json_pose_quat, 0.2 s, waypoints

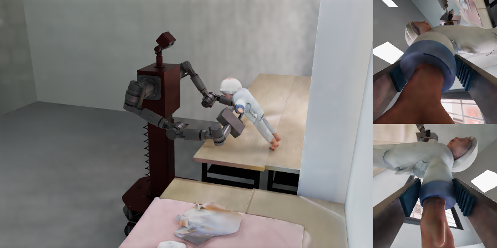R 513 -163 277, 10 96 26, -70 -12 71, 47. L 475 190 261, 12 -91 39, 71 -19 -68, 58. Base. Camera 874 -2040 888, -31 89 -34, 94 33 0
{"right": {"position": [0.513, -0.163, 0.277], "rotation": [0.330, -0.194, 0.578, 0.721], "gripper": 0.047}, "left": {"position": [0.475, 0.190, 0.261], "rotation": [0.353, 0.165, 0.528, -0.754], "gripper": 0.058}, "base": [0.000, 0.000, 0.000]}

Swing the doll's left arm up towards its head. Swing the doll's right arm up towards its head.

{"right": {"position": [0.504, -0.163, 0.271], "rotation": [0.334, -0.220, 0.577, 0.713], "gripper": 0.005}, "left": {"position": [0.465, 0.191, 0.255], "rotation": [0.359, 0.189, 0.531, -0.744], "gripper": 0.019}, "base": [0.000, 0.000, 0.001]}
